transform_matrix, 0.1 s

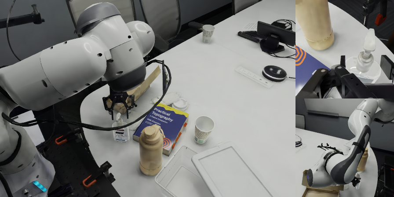R 387 61 141, -46 -67 -59, -82 57 -1, 60. Camera 55 -498 888, 47 54 -70, 75 -66 0
matrix: -0.340 -0.821 -0.458 0.387 -0.480 0.571 -0.666 0.061 0.809 -0.007 -0.588 0.141; gripper: 0.060

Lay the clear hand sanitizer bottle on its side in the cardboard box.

matrix: -0.351 -0.820 -0.452 0.377 -0.505 0.572 -0.646 0.054 0.788 0.001 -0.615 0.129
